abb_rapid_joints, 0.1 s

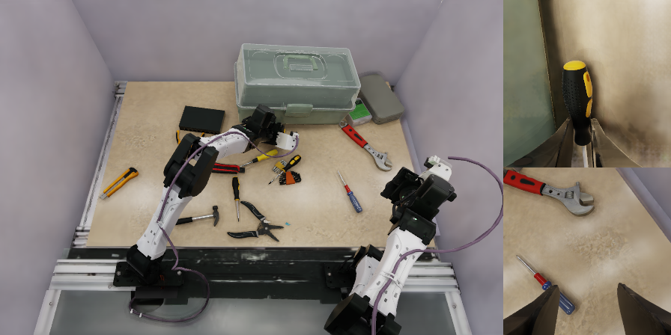R joints -36 37 31 -27 -12 3, 212 -419 167, 78 -32 -54, -47 -87 -17, 55. L joints -36 141 104 -2 7 70, 518 -62 23, 53 -53 -66, -73 13 -68, 18. Camera -159 14 975, 48 -1 -88, 0 -100 1
T_ROB_R: MoveAbsJ [-35.5,37.0,30.8,-27.2,-12.0,3.2], vmax, fine, tool0;
T_ROB_R: g_MoveTo 55.2;
T_ROB_L: MoveAbsJ [-36.5,141.4,103.8,-2.5,6.9,70.4], vmax, fine, tool0;
T_ROB_L: g_MoveTo 18.4;

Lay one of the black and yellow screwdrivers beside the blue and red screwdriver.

T_ROB_R: g_MoveTo 55.3;
T_ROB_L: MoveAbsJ [-37.6,136.1,99.0,-3.7,5.9,69.2], vmax, fine, tool0;
T_ROB_L: g_MoveTo 0.0;
